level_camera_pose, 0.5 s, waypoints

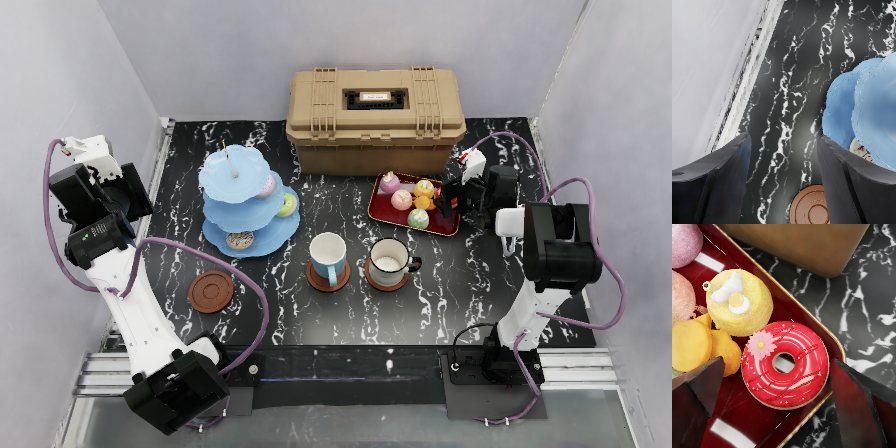R 278 905 623, -44 47 77, 87 2 49, 78. L -427 662 458, -27 48 84, 95 -1 31, 49. Camera 947, -2 86 51, 100 3 0
R569726406456547577587502549078 L393665365473548584595499531049

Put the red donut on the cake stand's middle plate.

R569727407455546577587501549079 L393666365473547584595500531050
